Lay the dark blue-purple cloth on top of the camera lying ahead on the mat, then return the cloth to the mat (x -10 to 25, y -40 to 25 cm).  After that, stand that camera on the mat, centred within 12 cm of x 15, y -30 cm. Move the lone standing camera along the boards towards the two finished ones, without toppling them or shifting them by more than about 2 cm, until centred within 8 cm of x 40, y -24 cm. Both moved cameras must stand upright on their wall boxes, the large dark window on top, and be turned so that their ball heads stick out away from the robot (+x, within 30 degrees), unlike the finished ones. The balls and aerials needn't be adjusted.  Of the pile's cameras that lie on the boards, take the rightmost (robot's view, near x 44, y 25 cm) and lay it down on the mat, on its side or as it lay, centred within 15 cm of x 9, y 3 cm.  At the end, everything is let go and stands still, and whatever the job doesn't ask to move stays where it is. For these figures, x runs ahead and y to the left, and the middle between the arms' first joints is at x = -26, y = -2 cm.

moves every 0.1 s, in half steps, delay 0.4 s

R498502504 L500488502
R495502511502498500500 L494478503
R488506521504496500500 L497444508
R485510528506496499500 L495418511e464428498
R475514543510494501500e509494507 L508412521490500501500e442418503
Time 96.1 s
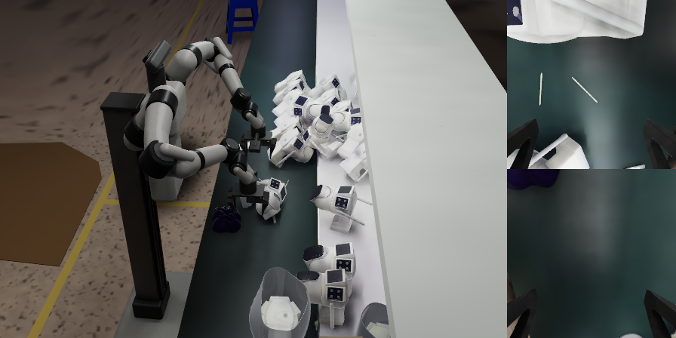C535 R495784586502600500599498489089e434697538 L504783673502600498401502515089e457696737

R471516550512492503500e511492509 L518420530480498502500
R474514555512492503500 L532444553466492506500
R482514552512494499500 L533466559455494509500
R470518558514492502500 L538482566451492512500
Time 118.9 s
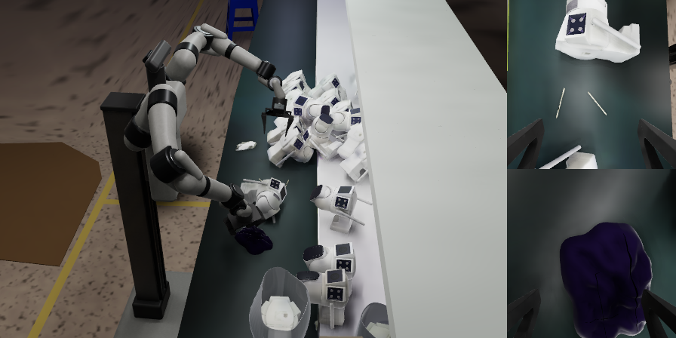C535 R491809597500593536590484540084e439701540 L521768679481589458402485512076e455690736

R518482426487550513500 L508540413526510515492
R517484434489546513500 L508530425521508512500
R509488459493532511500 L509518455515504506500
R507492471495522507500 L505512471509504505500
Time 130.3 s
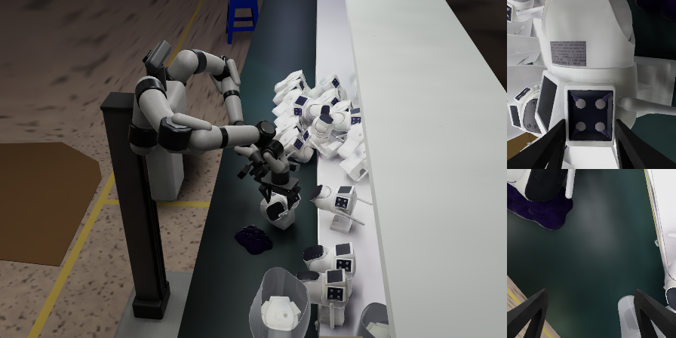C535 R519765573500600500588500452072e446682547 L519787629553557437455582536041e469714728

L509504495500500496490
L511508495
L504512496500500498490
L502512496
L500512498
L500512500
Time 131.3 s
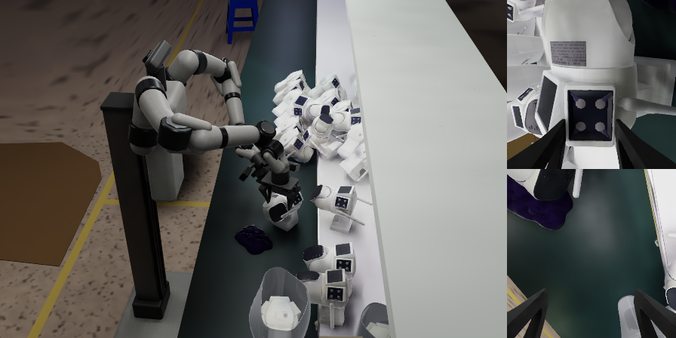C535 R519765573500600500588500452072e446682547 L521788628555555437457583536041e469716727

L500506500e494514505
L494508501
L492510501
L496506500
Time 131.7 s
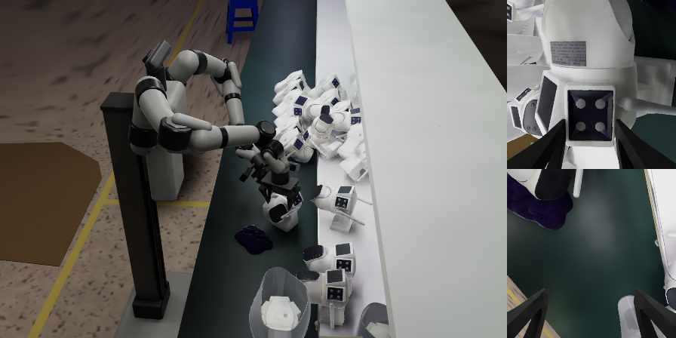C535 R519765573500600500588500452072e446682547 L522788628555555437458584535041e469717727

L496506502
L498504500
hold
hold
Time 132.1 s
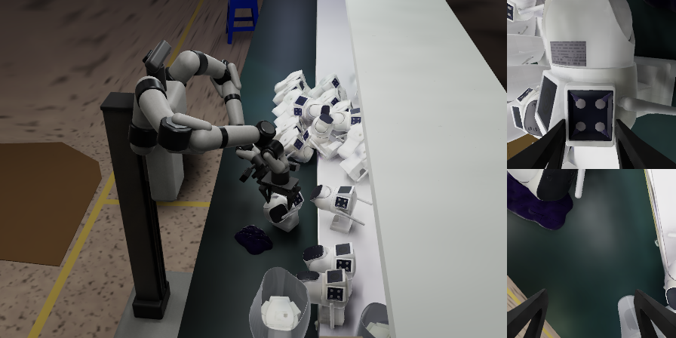C535 R519765573500600500588500452072e446682547 L522789628555555437458583535041e469718727

L500500500502500500514
L500500502502500500510
L500502500500500500509
L500504504
L502504504
L500502504
L500502502
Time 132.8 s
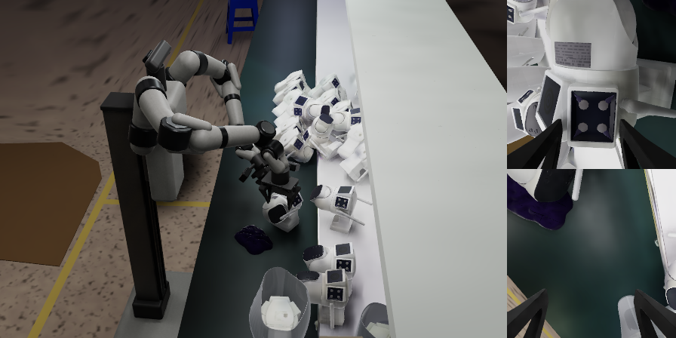C535 R519765573500600500588500452072e446682547 L521788627555554436458584535049e469718727

L497500506
L491496511
L482486522
L475476527
L481470544508500503500
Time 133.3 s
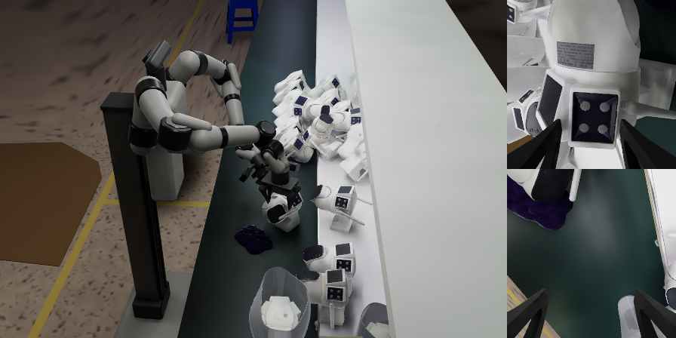C535 R519765573500600500588500452072e446682547 L521788627555554436458584535049e468717728

L490466557519500504500
L513460579537500510511
L529458595550502516511
R501502508 L542448602554500516515
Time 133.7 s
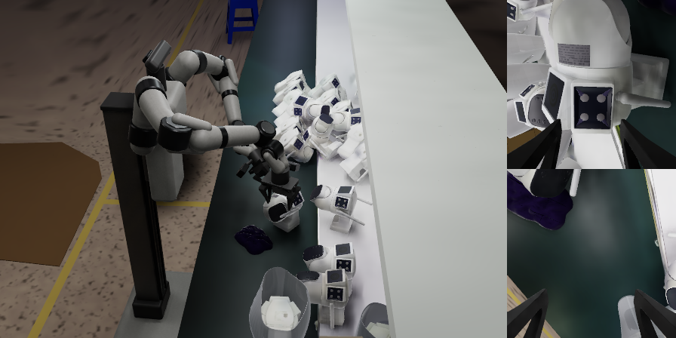C535 R519765573500600500588500452072e446682547 L518784633555556438458583537049e465710731

R504502516502502498500 L544446602554498514510
R508506537506504495500 L539448598554500514513
R509508557508506495500 L538452602556500516509
R508516586512506497500 L538450600554500516512
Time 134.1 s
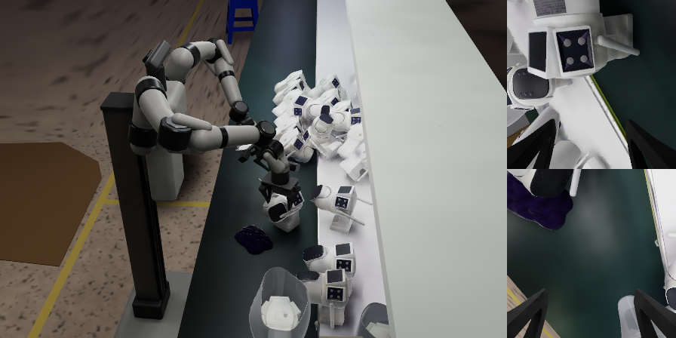C535 R519765573500600500588500453072e446683548 L522777651547578459451561562063e458694734

R511520601513506494500 L535452593550500514508
R513522611515506494500 L528462573542500513509
R509524616515506494500 L520470554533500510506
R509522614515506494500 L512480533521500508505
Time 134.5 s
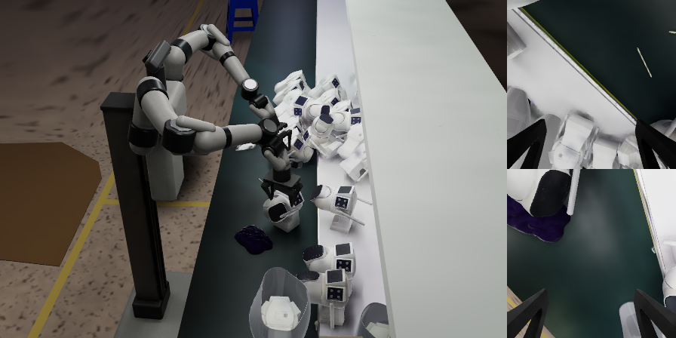C535 R522766581505600503585498447072e451687548 L530767672537593494446527580079e454683733

R506522610516506496500 L508486521513502505500
R504520592512506499500e538546532 L505494508506502503500
R501518576510504499500e530522531
R505506546506502497500
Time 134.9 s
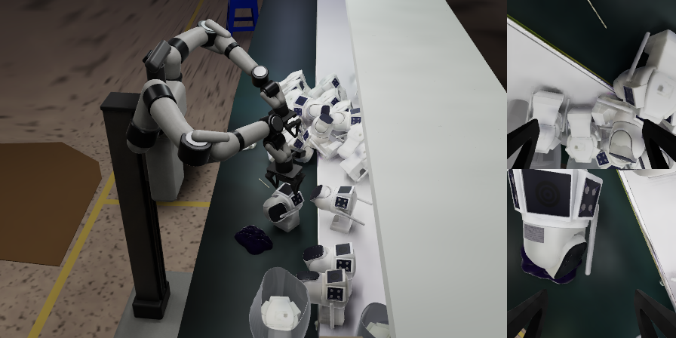C535 R527769602513599512581496442072e460699552 L534761685530594517444503583088e455679731

R506500532506502497500
R504500514
R499504506e500486502
R498502504e500484502
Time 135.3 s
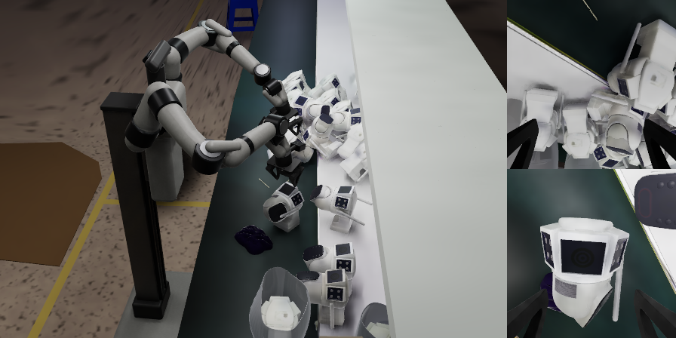C535 R528772617515597517580498439072e466707556 L535760686529594519445500583089e455679731

hold
R498498502
hold
hold
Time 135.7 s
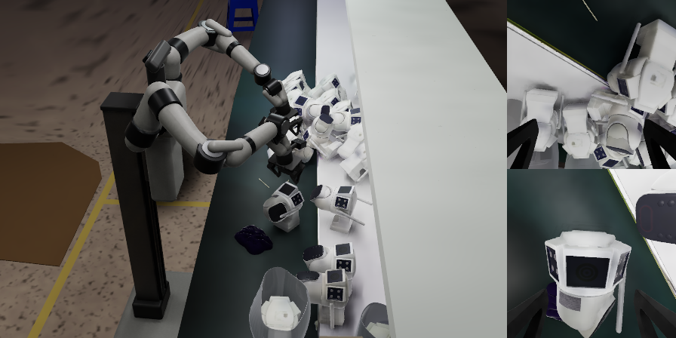C535 R529772618516597518579499439072e467707557 L535760686529594519445500584089e455679731

hold
hold
R498506502
R500512502498502500500
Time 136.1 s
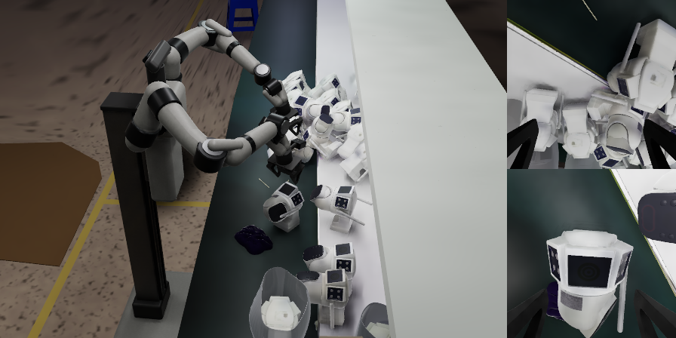C535 R529772619516597519579499439072e467706558 L535760686529594520445499584089e455679731

R501526506496506502500
R501540510495508507500e517498526
R497542512495506507500e517490528
R505530509
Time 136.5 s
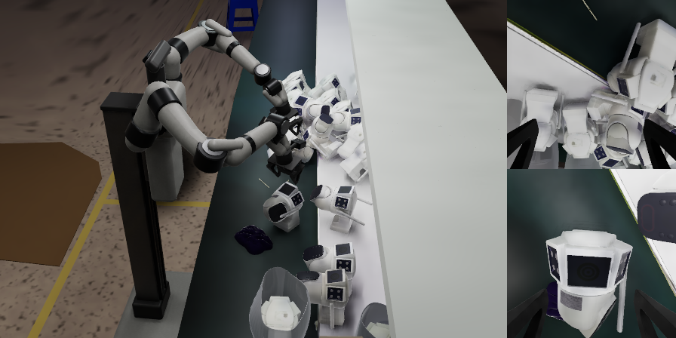C535 R529772618516597518578498438072e468707558 L535760686529594520445499584089e455679731

R511516511
R507520507
R504518504500500500494e505488511
R506514499498500498494e505480511
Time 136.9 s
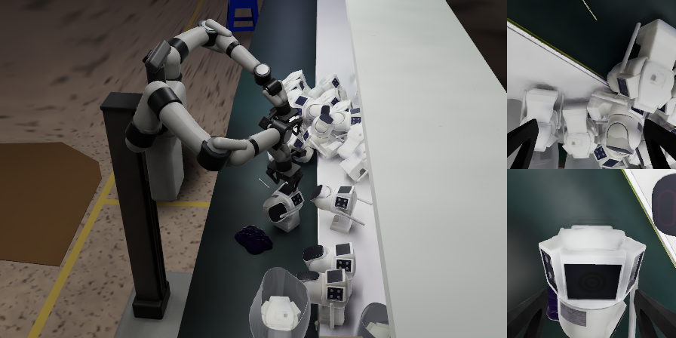C535 R529781620513598514575499434072e470708562 L535760686529594520445499584089e455679731

R508502499498500498494
R505500506
R500502504
R500502504
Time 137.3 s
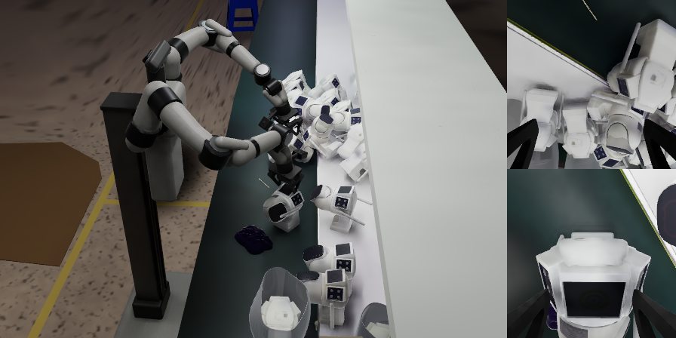C535 R529785620513598513575499434066e471707563 L535760686529594520445499584089e455679731

hold
Re500490504
Re500490504
hold
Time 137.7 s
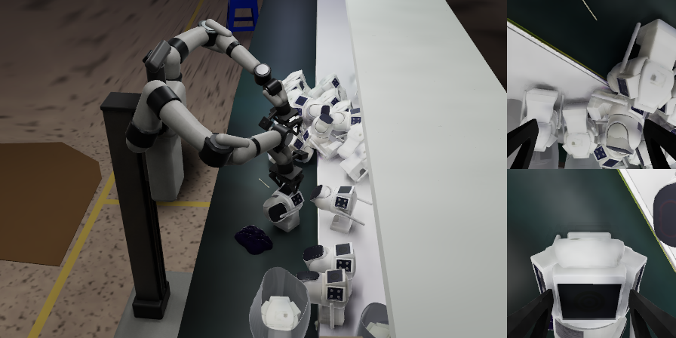C535 R530784620514598513575498434063e471706564 L535760686529594520445499584089e455679731

hold
hold
hold
hold
hold
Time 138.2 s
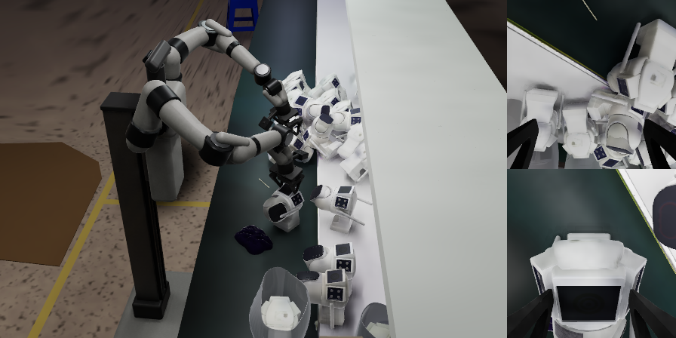C535 R530784621514598514575499434063e472705564 L535760686529594520445499584089e455679731

hold
R498500500500500500460
R500500500500500500460
R502500498500500498460
R500500498500500500460
R502500500500500500460
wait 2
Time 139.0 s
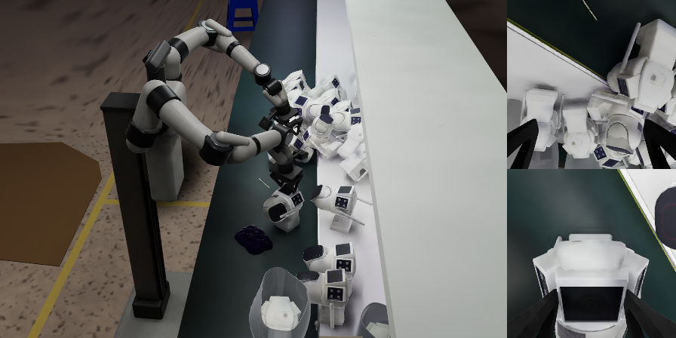C535 R530784621513598514575499434054e472705564 L535760686529594520445499584089e455679731

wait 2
R502496498
R500494500
R500484500
R500472498
R500458500
R500446504e494456501
R502442502502496498490e492448501
R504444496502494496490
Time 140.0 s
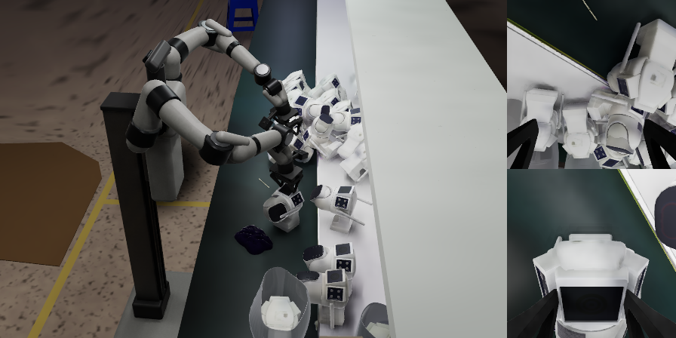C535 R530783621513598514575499434054e471703565 L535760686529594520445499584089e455679731

R503460477500480496490
R504472463500464496490
R508482443497452494490
R510484432495446494490
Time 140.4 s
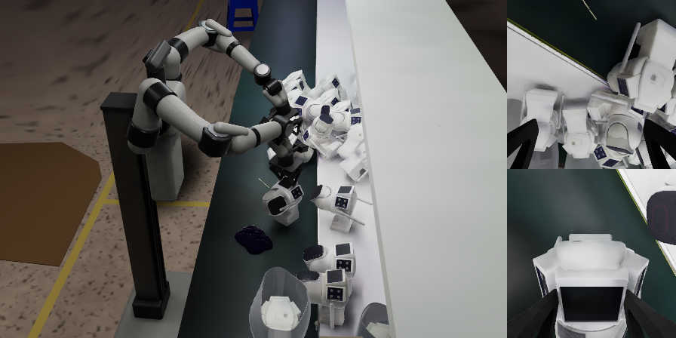C535 R529774621512598515576501435054e470696564 L535760686529594520445499584089e455679731

R510486430495444494490
R513482434497444494490
R510484430497446494490
R508488425497448494490
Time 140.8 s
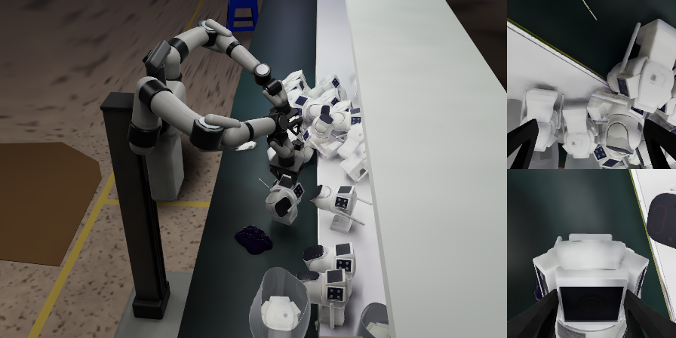C535 R528773612505598519593503464054e464689560 L535760686529594520445499584089e455679731

R502490425497448494490
R498492426497446494490
R490494427498446496490
R486494427496446496490
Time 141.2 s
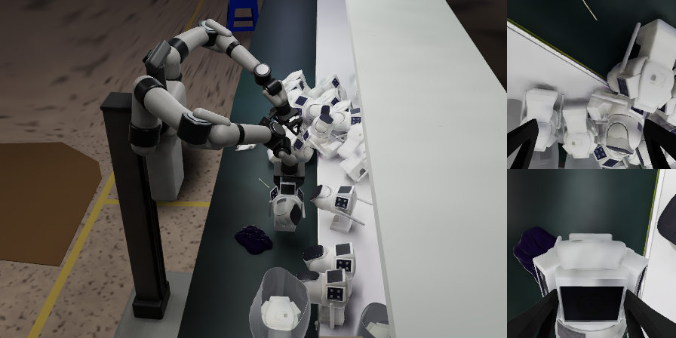C535 R528772601497598521600502506054e457684556 L535760686529594520445499584089e455679731

R484492429498446496490
R484490431500446496490e486516479
R476494430498446496490
R470498429498446496490
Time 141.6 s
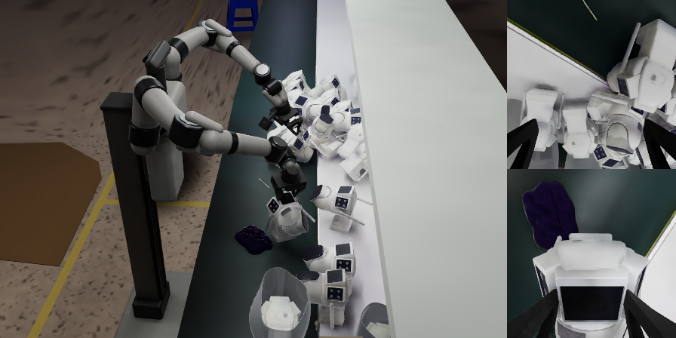C535 R524772588489598518589501546054e452684552 L535760686529594520445499584089e455679731

R466498429498446498490
R468494429498448496490
R468496433498448496490
R471500437500450498490
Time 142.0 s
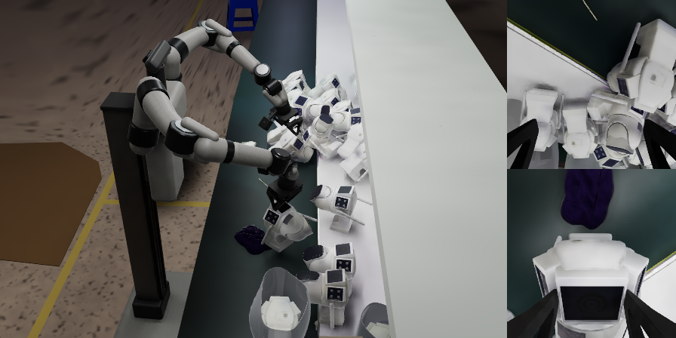C535 R518771576484598513562500578054e450687548 L535760686529594520445499584089e455679731

R479512454500464498490
R486524467500476498490
R492540483500488498490
R498548498
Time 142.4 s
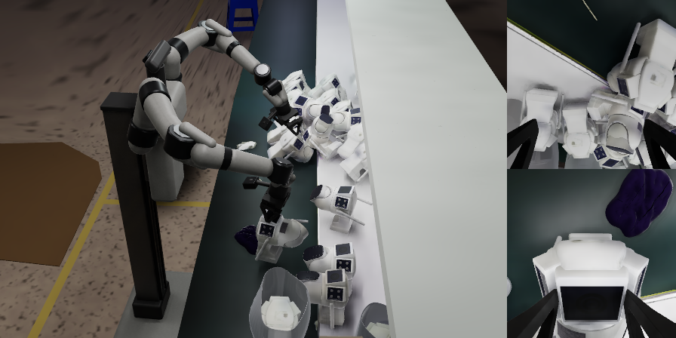C535 R510771563480598505527500596054e450690547 L535760686529594520445499584089e455679731

R502538504
R506524501
R510512503
R510506503
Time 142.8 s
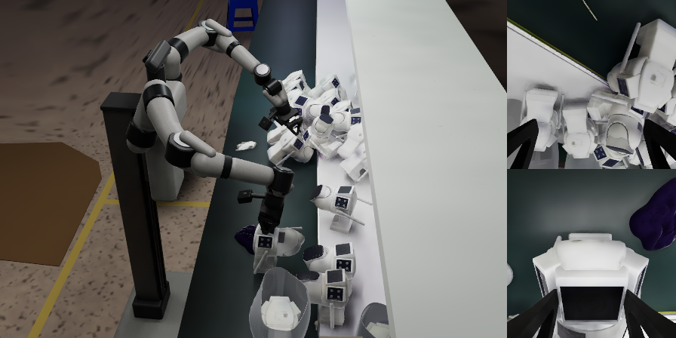C535 R507779558480598503517501599054e450695545 L535760686529594520445499584089e455679731

R509502505
R510500503
R510498503
R510498503
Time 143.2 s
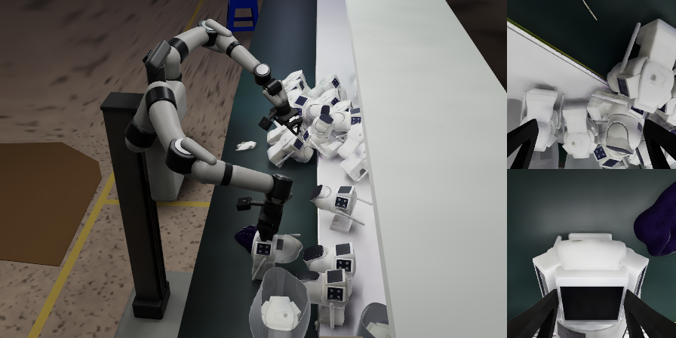C535 R507783558479598503517501599054e450698544 L535760686529594520445499584089e455679731

R508498503
R508500503
R508498503
R508498503
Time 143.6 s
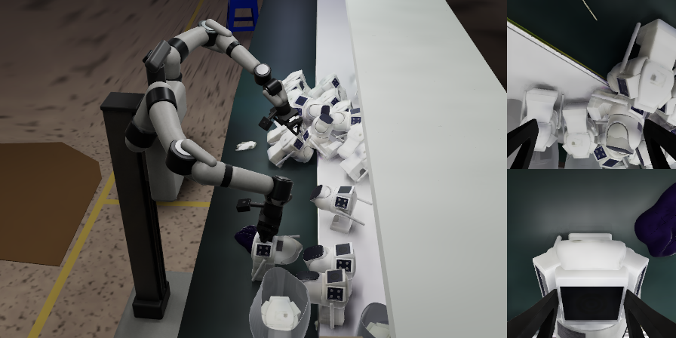C535 R507784558479598503517501599054e450699544 L535760686529594520445499584089e455679731

R508498503
R508498503
R508498503
R504498504
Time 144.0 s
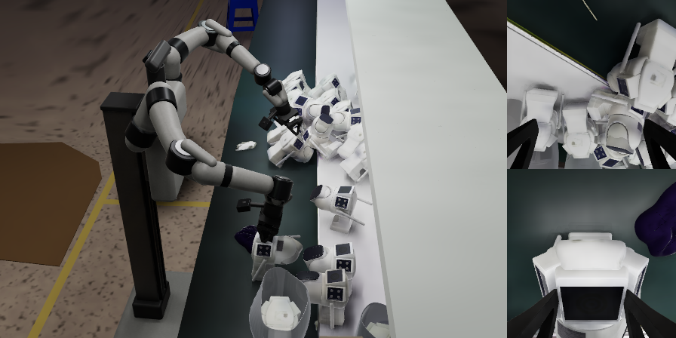C535 R507784558480598503517501599054e450699544 L535760686529594520445499584089e455679731

R502500504
hold
hold
hold
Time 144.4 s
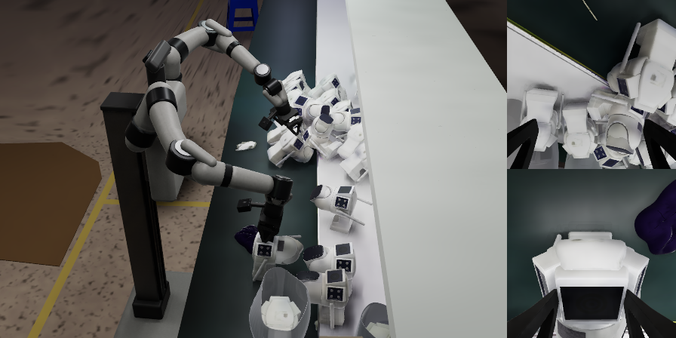C535 R508784558481598502517501599054e450699544 L535760686529594520445499584089e455679731

R502500502502500500514
R500500502502500500510
R498500500500498502508
R496502496
R498502496
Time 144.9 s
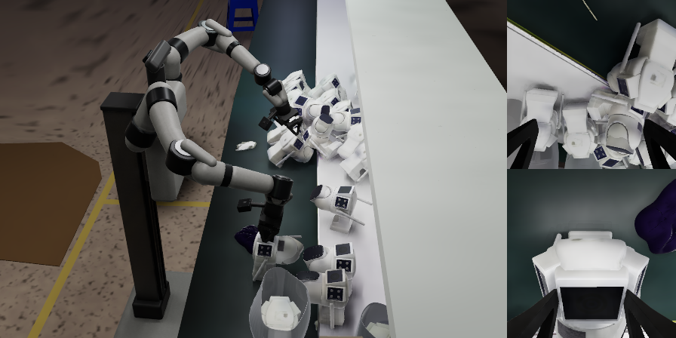C535 R508784558481598503517500598054e450699544 L535760686529594520445499584089e455679731

R495502494
R496498496
R498496496
R498488498
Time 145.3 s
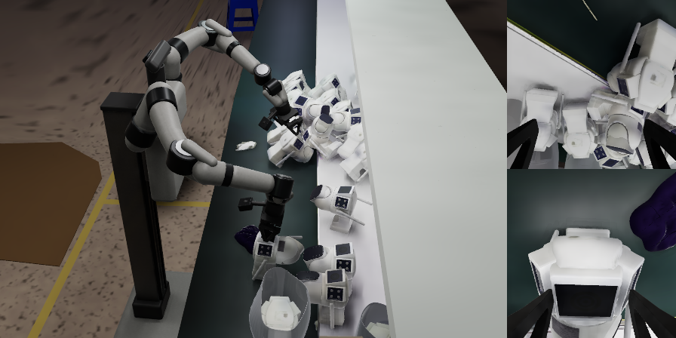C535 R509783559482598504517499599063e451699544 L535760686529594520445499584089e455679731

R498482498
R500460500
R500440502
R526432517501504488500
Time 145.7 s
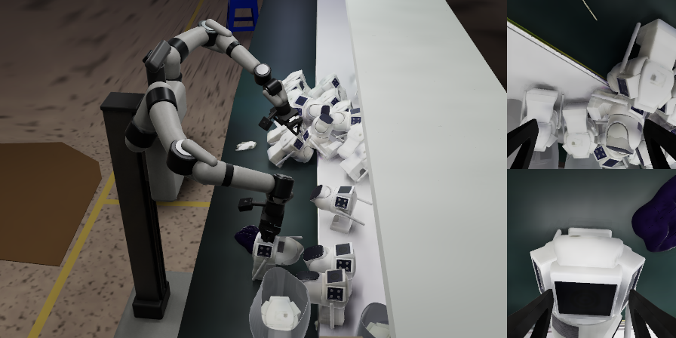C535 R509783558481598502516501599063e451698544 L535760686529594520445499584089e455679731

R548436535500506478500
R554454548499506476500
R554470548500506478500
R554478546500506478500
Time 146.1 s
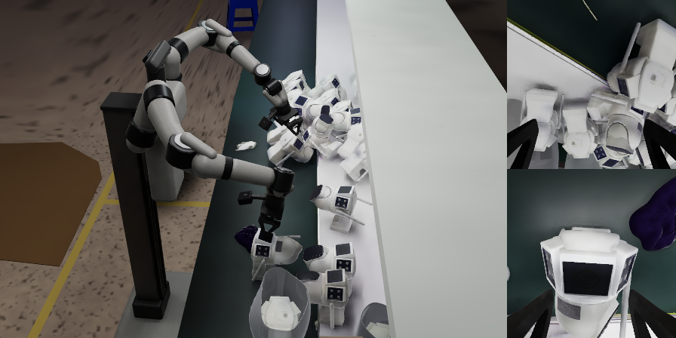C535 R510774559484599501516501599063e450693545 L535760686529594520445499584089e455679731

R537484528500504484500
R540484530498502482505
R550482535498504478505
R558476548499504474500
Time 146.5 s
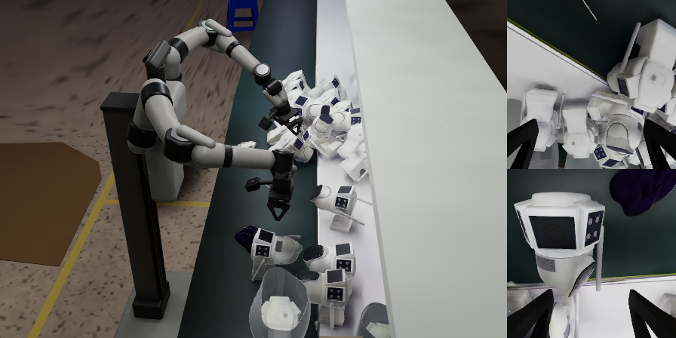C535 R521767568499600501522500598063e449690546 L535760686529594520445499584089e455679731

R540482532498502482500
R538486530496502484500
R552486534496504480500
R560482550495502476500
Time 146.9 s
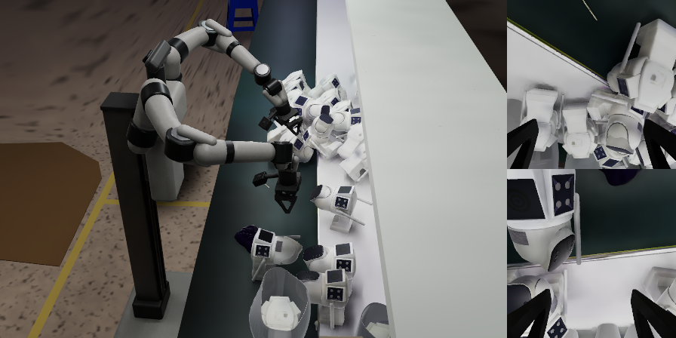C535 R530764575513599499525497597067e450690546 L535760686529594520445499584089e455679731

R538488536498500484500
R538494534497502488500
R552494536494506485500
R562494549494504481500
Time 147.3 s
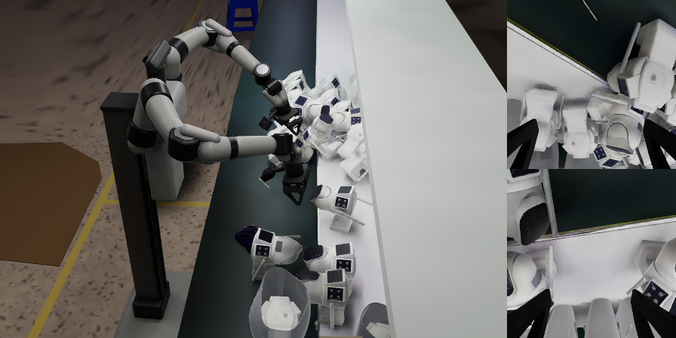C535 R540762581526597496527497596067e453690548 L535760686529594520445499584089e455679731

R537500528495502489500
R537506524495504491500
R553506526492508487500
R561508539492508487500
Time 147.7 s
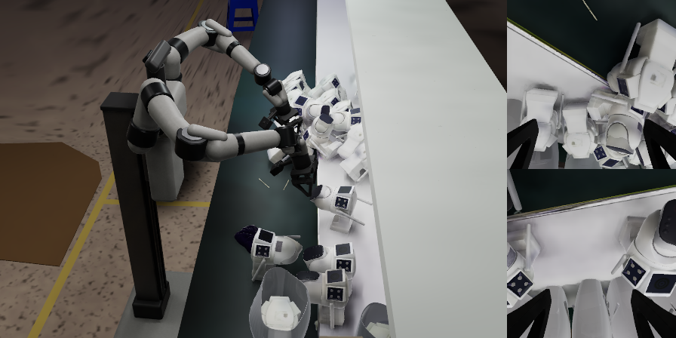C535 R549760590536593493528496596067e457692551 L535760686529594520445499584089e455679731

R538504534495504491500
R540504530493504491500
R549504527491506489500
R550506537493506489500
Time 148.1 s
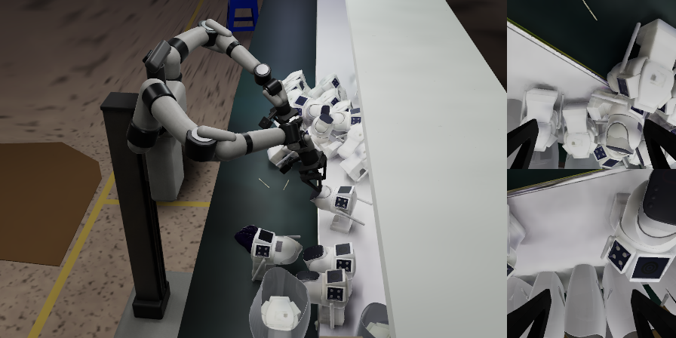C535 R558761597543590488531497595067e463696555 L535760686529594520445499584089e455679731

R536504532497504490500
R530502519497504492500
R527504511495504494500
R525502509495504494500
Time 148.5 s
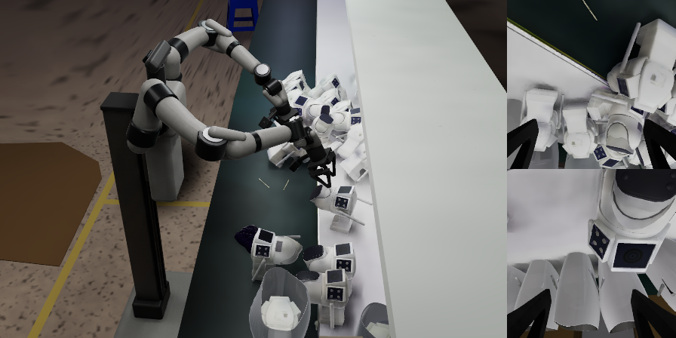C535 R567762603548586483534499594067e470699562 L535760686529594520445499584089e455679731

R520502514497502494500
R517500506498504496500
R514502500498504496500
R512500497
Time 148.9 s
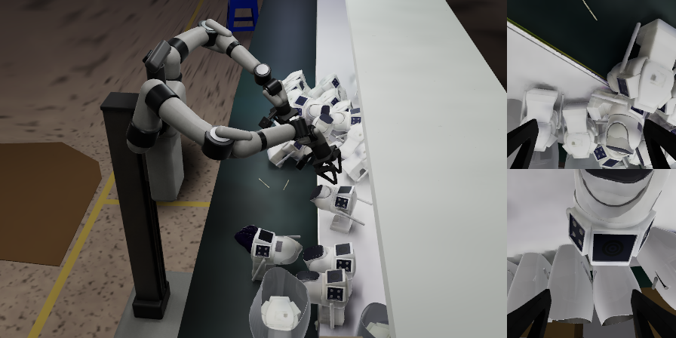C535 R572762608552583481535500593067e473702567 L535760686529594520445499584089e455679731

R510502499
R512502499498502498500
R512500503
R511500505498502496500
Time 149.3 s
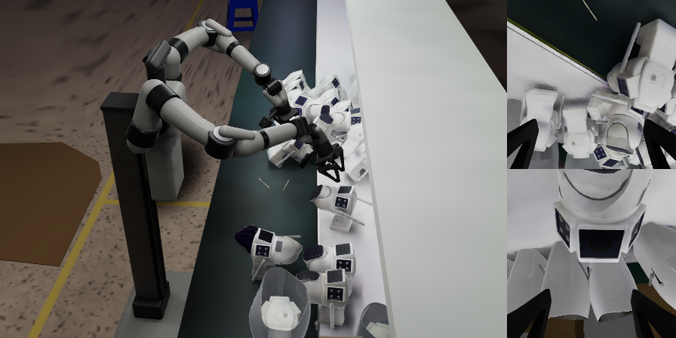C535 R574762610553582480536500593067e475703569 L535760686529594520445499584089e455679731

R508500499
R504502496
R503502494
R503502492
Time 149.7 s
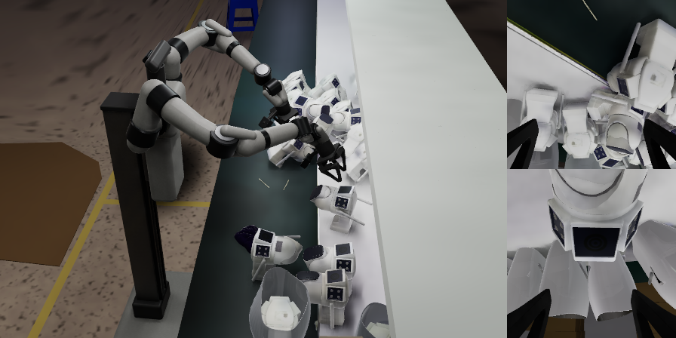C535 R576762611554581479537500593067e476703571 L535760686529594520445499584089e455679731

R501502494
R502500496
hold
hold
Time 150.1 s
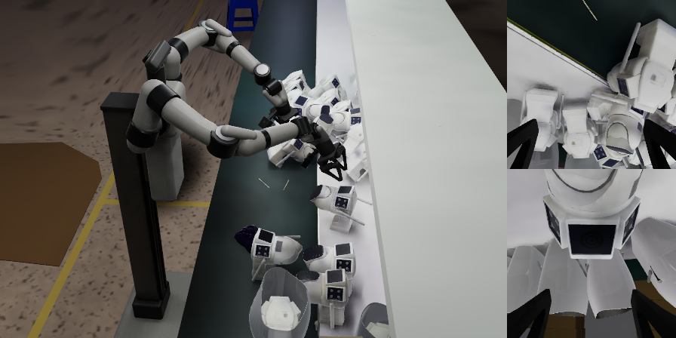C535 R576762611555581478537500593067e476703571 L535760686529594520445499584089e455679731

hold
hold
R500504500
R502508500
R506518499
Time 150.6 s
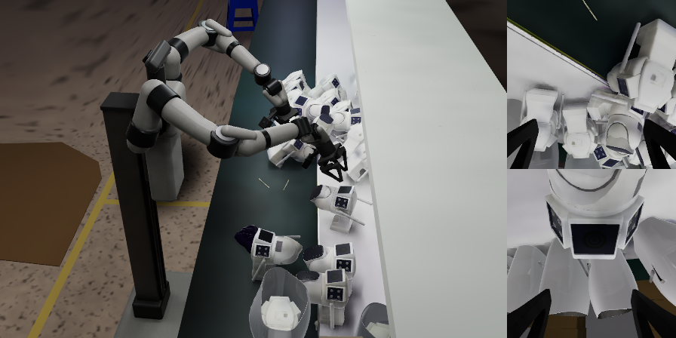C535 R576763610555581477538500593067e476704572 L535760686529594520445499584089e455679731

R508526501
R510536503
R511540505502500500500
R511540505
R511534507
R511524507
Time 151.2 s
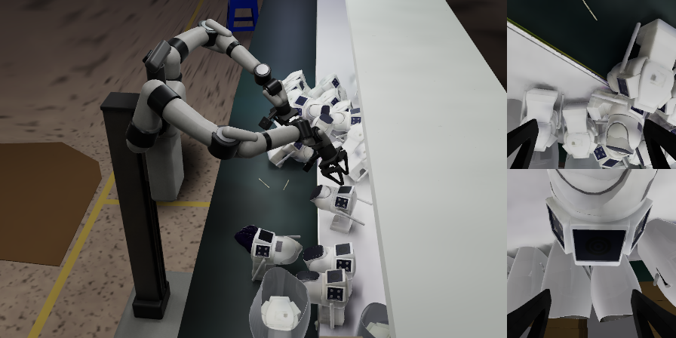C535 R578766609555580476539501592067e477705573 L535760686529594520445499584089e455679731

R511518505
R510512503
R508512503
R506512503502498502495
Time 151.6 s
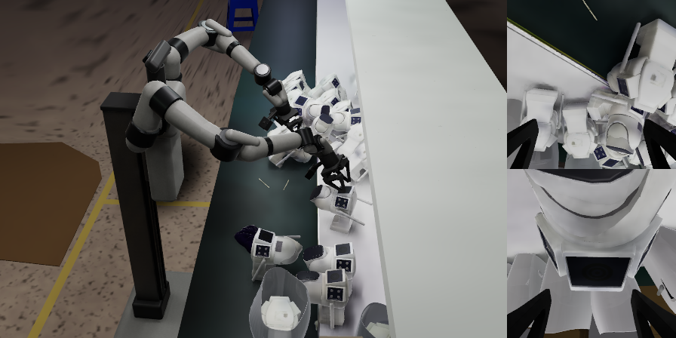C535 R580774608554580475539502592067e479709576 L535760686529594520445499584089e455679731

R505508506502498502495
R503504506
R502504504
R500502504
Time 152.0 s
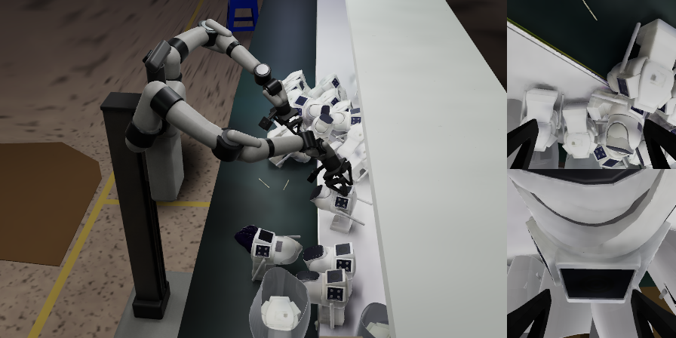C535 R582777608554580475540501592065e479710578 L535760686529594520445499584089e455679731

R501502506
R501500506
R500500504
hold
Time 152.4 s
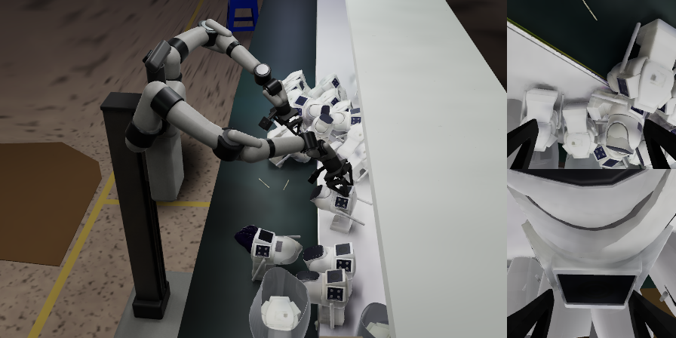C535 R582777608554581475540501592062e480711579 L535760686529594520445499584089e455679731

hold
hold
R500500500500500500460
R500500500500500500460
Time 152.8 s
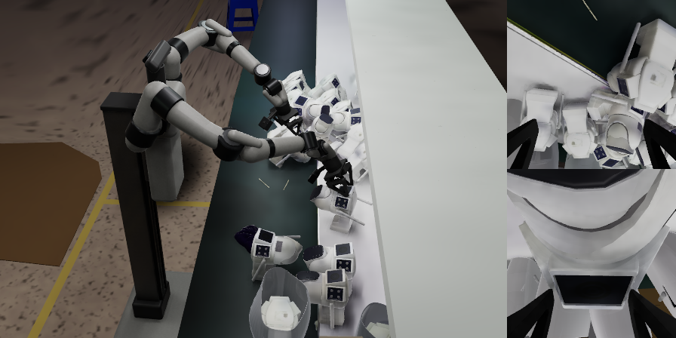C535 R582777608554581476539501592062e480711579 L535760686529594520445499584089e455679731

R500500500500502500460
R500500500500502500460
R500502500500500500460
hold
